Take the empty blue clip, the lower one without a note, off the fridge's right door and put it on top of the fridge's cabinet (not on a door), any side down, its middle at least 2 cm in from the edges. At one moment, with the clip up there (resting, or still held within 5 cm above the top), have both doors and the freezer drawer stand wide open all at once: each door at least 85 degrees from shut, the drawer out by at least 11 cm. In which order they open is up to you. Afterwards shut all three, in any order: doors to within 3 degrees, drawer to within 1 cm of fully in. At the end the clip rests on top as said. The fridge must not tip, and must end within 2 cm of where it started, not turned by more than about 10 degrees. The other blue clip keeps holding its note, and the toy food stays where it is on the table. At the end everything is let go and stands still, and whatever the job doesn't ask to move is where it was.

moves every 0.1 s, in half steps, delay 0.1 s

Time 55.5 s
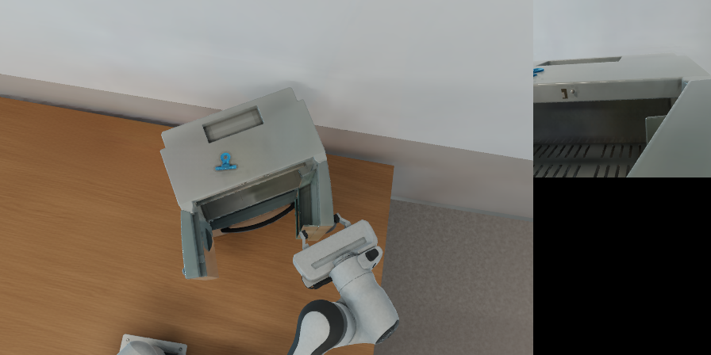C576 R530794295455532583589506546078e476814168

R393502494485488478500
R394502508484488476500
R397502518482488476500
R404502522483490478500
R411502530483490478500
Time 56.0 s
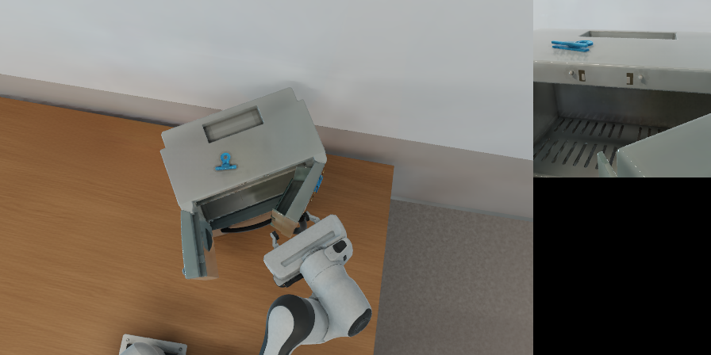C576 R514795298453544577585500552078e473808165

R424500532485492479500
R434500531486492481500
R446498527488494483500
R457496522491494486500
R464496520492496488500
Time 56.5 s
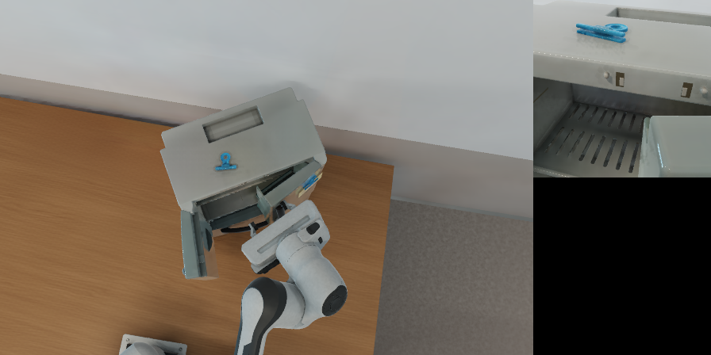C576 R503796304455555570582496556078e470802167

R472494517493496492500
R474494517496496493500
R475494514496496493500
R477494513496496493500
R477494513496496493500
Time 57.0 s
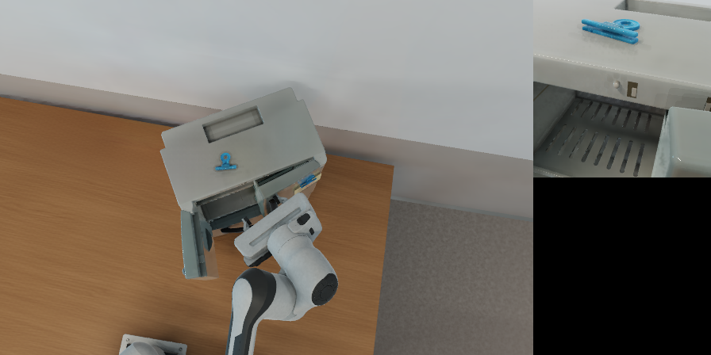C576 R500796307456559568581495558078e469799170

R479492513496496493500
R482492510496496495500
R487492506
R490492503
R492492500
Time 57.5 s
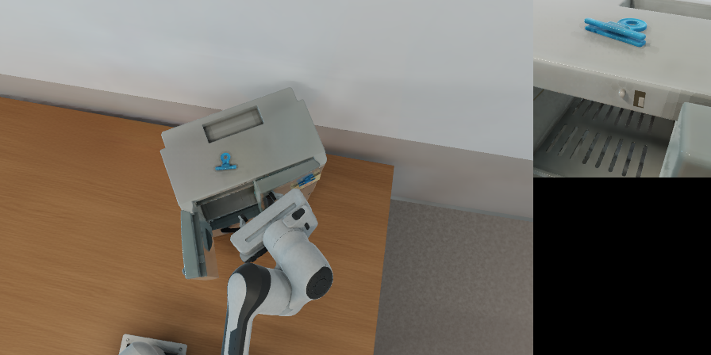C576 R498796308456560567581494559078e469798171

R494492500
R494492500
R494492500
R494492500
R496492499
R497496499
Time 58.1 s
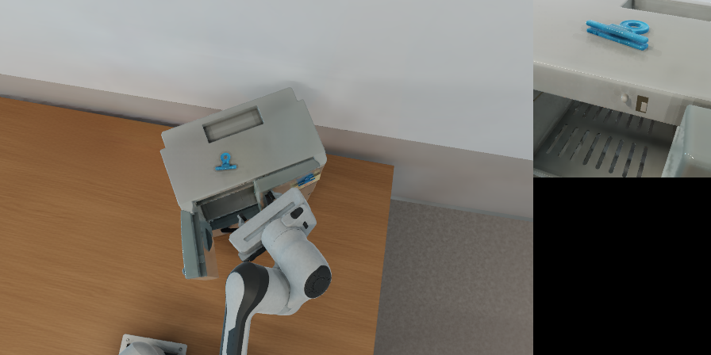C576 R497795309457561566580493559078e469797171

R499498498
R501498497
hold
hold
hold
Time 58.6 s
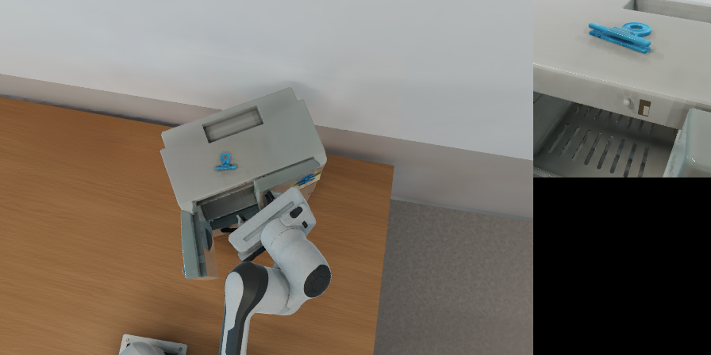C576 R497795309456561566580493559078e468797171

hold
hold
R505480475494494494460
R512458452485490486460
R492448440479488481460
R471450436478490476460
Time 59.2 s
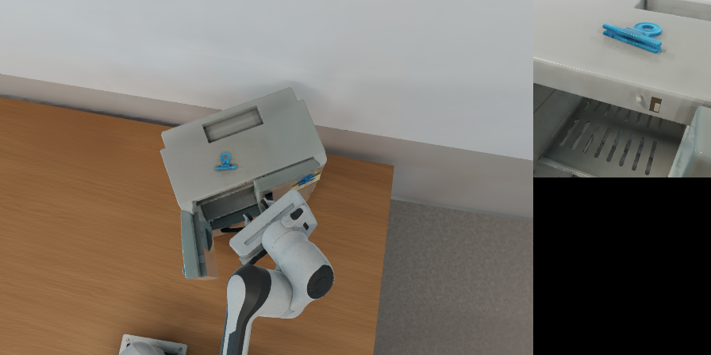C576 R497791304454565561577495564018e467795171

R451462438477490474482
R436480442477492474500
R431492446478494476500
R425502448478496477500
R443510459481500481500
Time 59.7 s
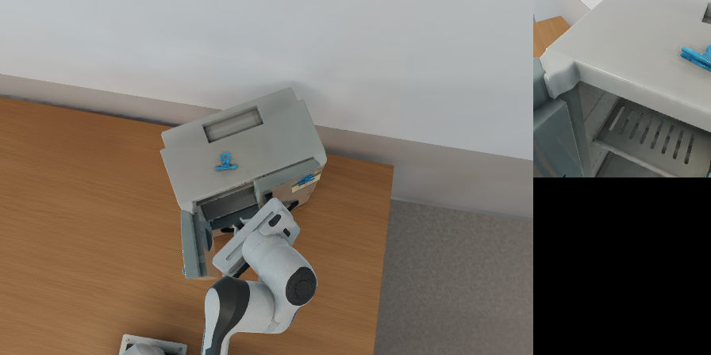C576 R483782293458578547570494572000e460789168

R441512458484500482500
R436512455484500482500
R426508452482498483500
R441510460484500484500
R441508458486500483500
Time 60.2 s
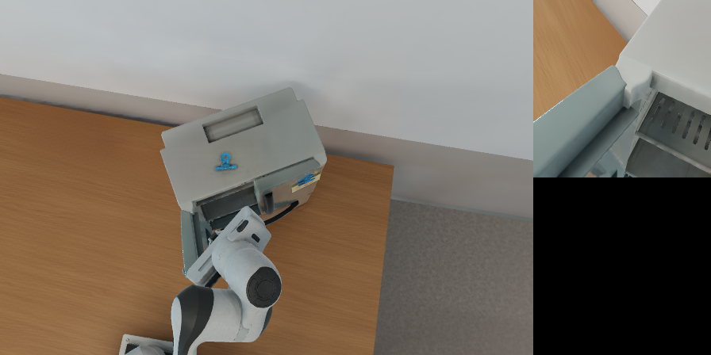C576 R471781286462584539566495575000e454786164

R438508456486500481500
R428506451484498482500
R441508460486500483500
R441508458486500483500
R438508456486498483500
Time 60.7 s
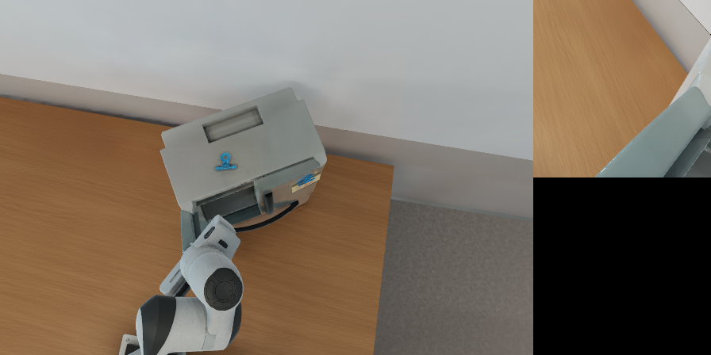C576 R458779279467590530562497578000e449784160

R431506453484498482500
R443506459489500485500
R441508458489500485500
R436514455487498485500
R436516455487498485500
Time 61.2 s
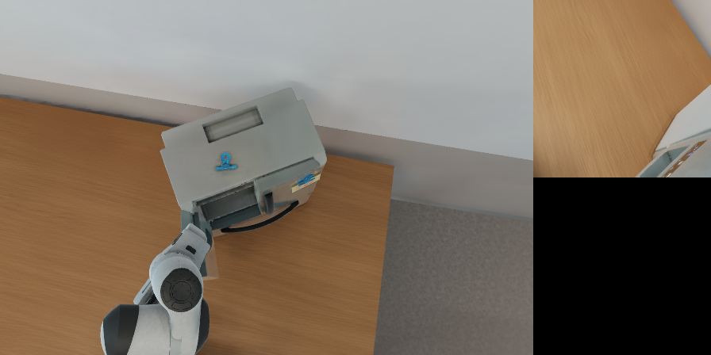C576 R446778272474594520558499581000e445783158

R449546464492500488500
R466574473496502493500
R485572479
R500582487
R510588493506506498500
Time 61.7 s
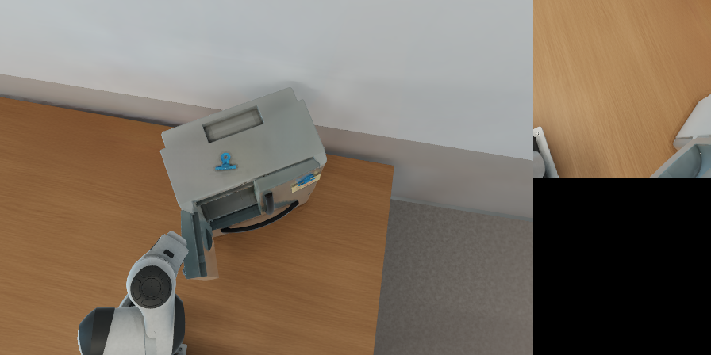C576 R439785268478597513556502583000e443784155

R538572501508506498500
R561552508508504498500
R581528512510504497500
R593514517510506497500
R574506515510506497500
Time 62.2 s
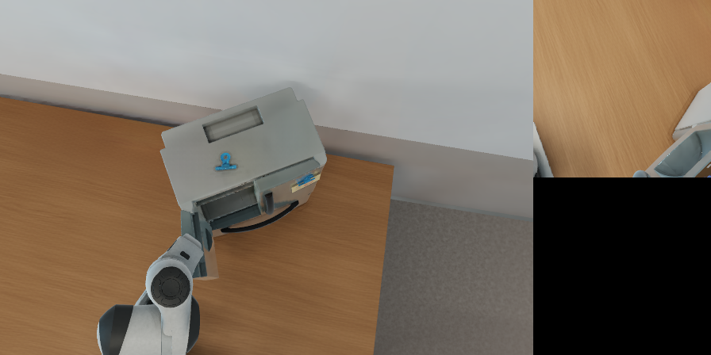C576 R448794269478596514558502581000e444786152

R577502518510508497500
R584500522509510495500
R594500527509510495500
R604502537509512495500
R606502544509514495500
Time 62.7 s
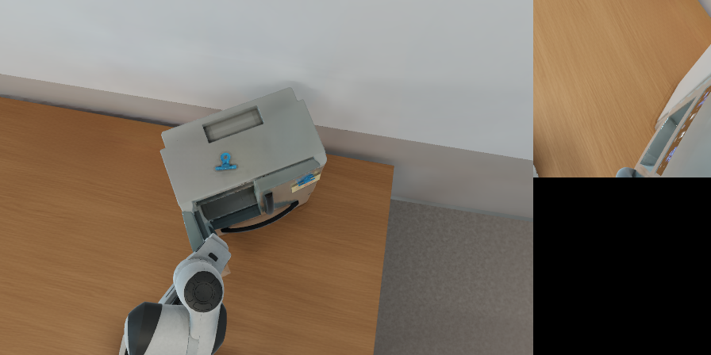C576 R464793271477595520563499577000e446786155

R603502549508514493500
R598502558506514494500
R596502564506514494500
R593502569506514492500
R584502581506514492500
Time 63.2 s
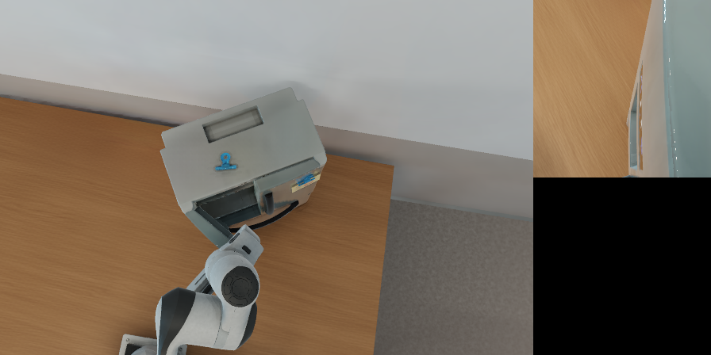C576 R479794280477594526570497571000e448783162

R577502587506516492500
R570502591506516492500
R556500593506516492500
R545500589506514494500
R533498580505514494500
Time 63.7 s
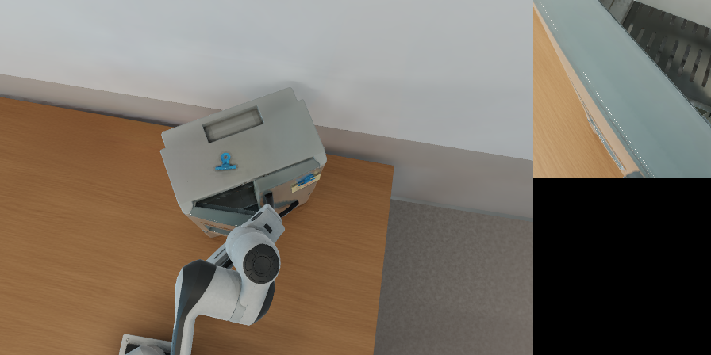C576 R488794293481593531574494567000e450780172

R528498569503514497500
R522498556504512499500
R519498548504512499500
R517500541506510500500
R515500535506510500500
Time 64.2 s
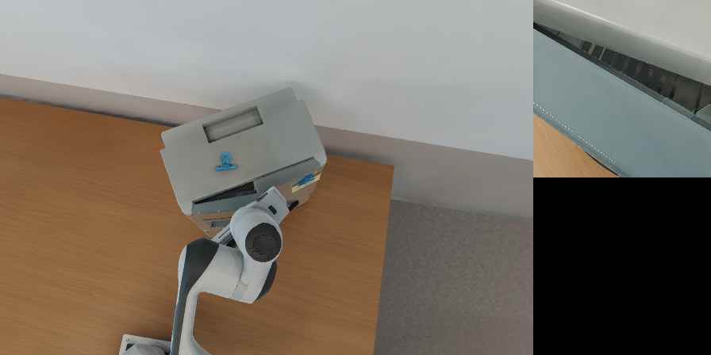C576 R490794303483593532577492563000e451777181

R513500534504510501500
R512502532504508501500
R510502532504508501500
R510502531504508501500
R510502524504508499500
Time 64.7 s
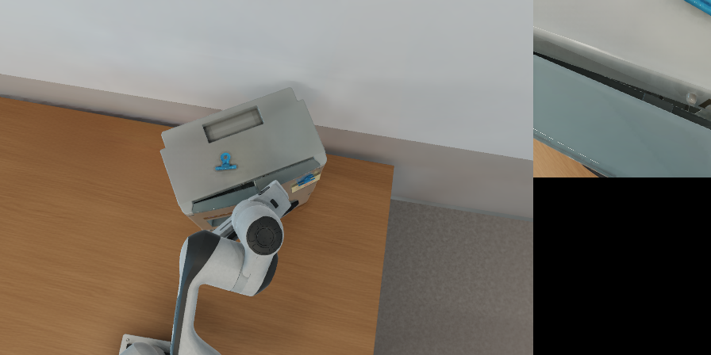C576 R491794306483593533578492562000e451777183

R510502518504508499500
R509502514504506499500
R508502512503506501500
R508504512503506501500
R508504512503506501500
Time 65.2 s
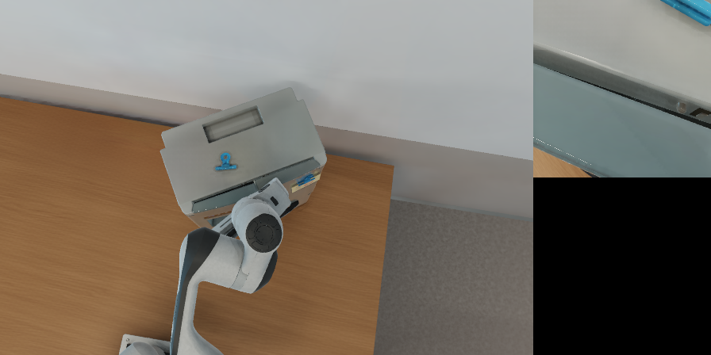C576 R491793307484593534579492561000e451776185

R507504510
R504502507
R501502504
hold
hold
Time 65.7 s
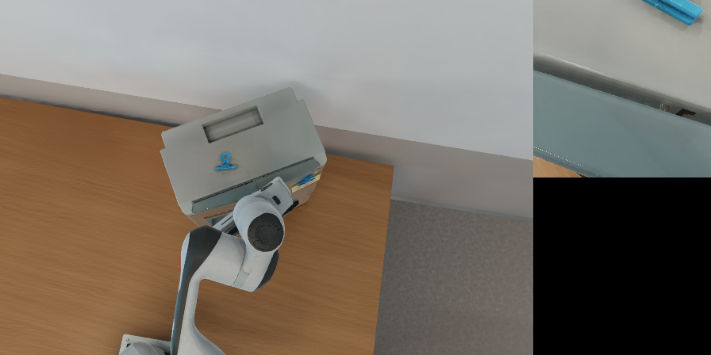C576 R492794309484592535580491559000e451776185

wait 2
R509484474500500500540
R518468450500500500540
R528444416502498499540
R532428387500496500540
R529432390500494500533
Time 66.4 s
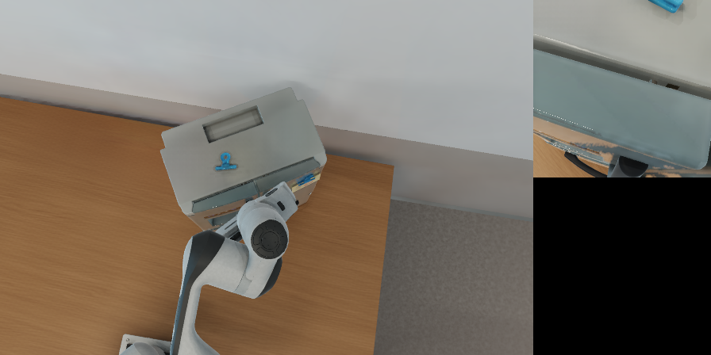C576 R496788302486592535581490557059e450776183

R521444406501494502519
R508468437501492502500
R498488461499492503500
R492498475498492501500
R490500480498492501500
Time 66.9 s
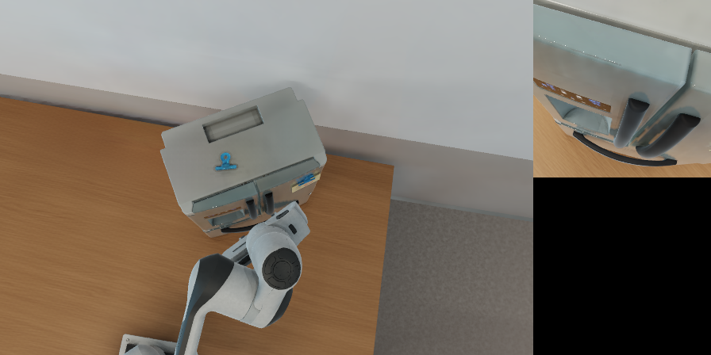C576 R500781292486592536582490557076e449776178

R492500480498492501500
R492500480498492501500
R495500483
R498500486
R501502489
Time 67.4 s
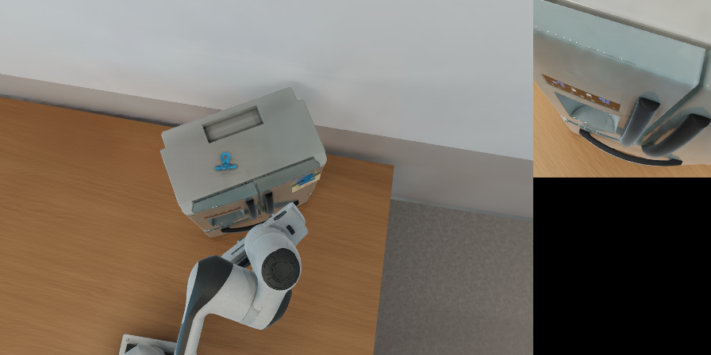C576 R499781290484592535580491560076e449777178

R501502496
R500504500
R501506502
R501506502
R501504502
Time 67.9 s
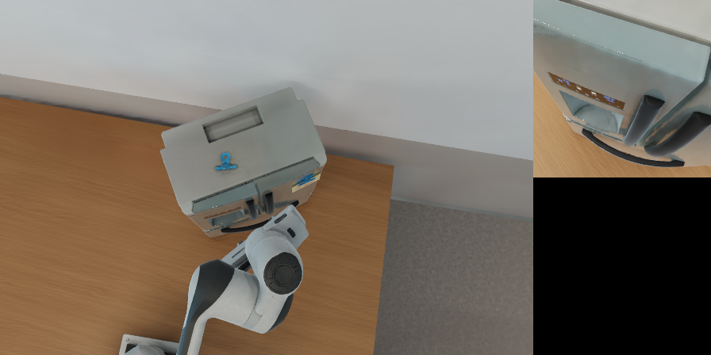C576 R499781290484592535579491560076e449777177

hold
hold
hold
hold
hold
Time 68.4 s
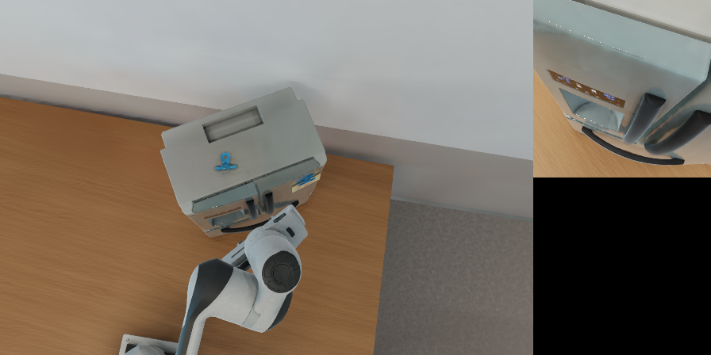C576 R499782289484593535579491560076e449777177

hold
hold
hold
hold
hold
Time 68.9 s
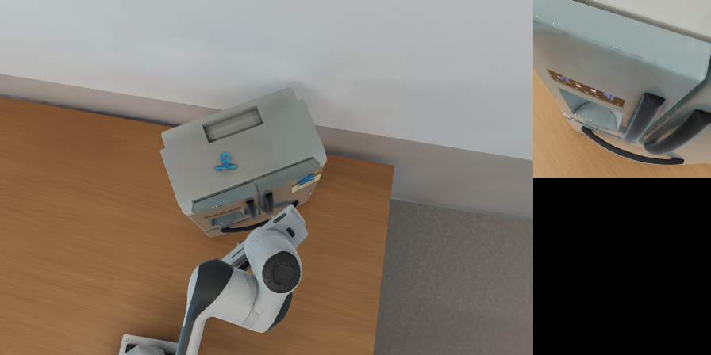C576 R499781290484592535579491560076e449777177

hold
hold
hold
hold
hold
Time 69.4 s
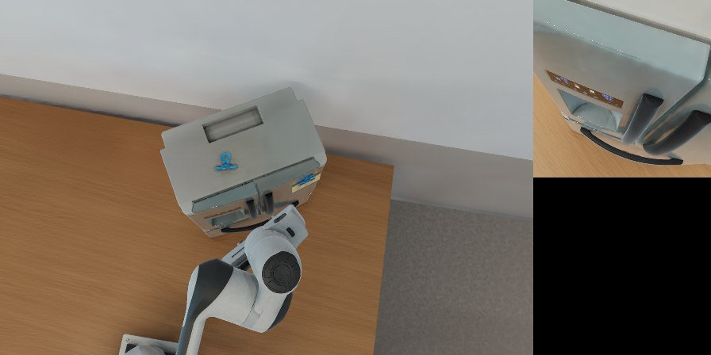C576 R499781290485592535580491560076e449777177

done
